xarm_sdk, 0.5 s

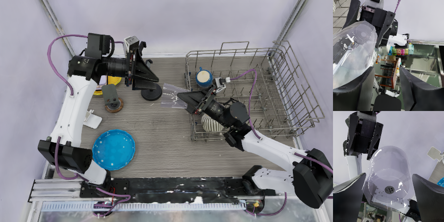R 245 -14 332, 56 79 26, 37 4 -93, 76. L 251 77 416, 3 -97 -23, -13 -23 96, 40. Camera -173 32 968, 50 1 -87, -1 -100 -1
right.set_servo_cartesian([245.5, -13.8, 331.8, -74.2, -15.6, -39.6])
right.set_gripper_position(744)
left.set_servo_cartesian([251.2, 77.0, 416.1, 103.6, -7.8, -0.4])
left.set_gripper_position(394)

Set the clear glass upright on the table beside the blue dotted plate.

right.set_servo_cartesian([241.5, -22.3, 354.0, -69.0, -15.7, -42.3])
right.set_gripper_position(344)
left.set_servo_cartesian([246.8, 75.8, 413.5, 103.7, -6.8, -0.4])
left.set_gripper_position(386)
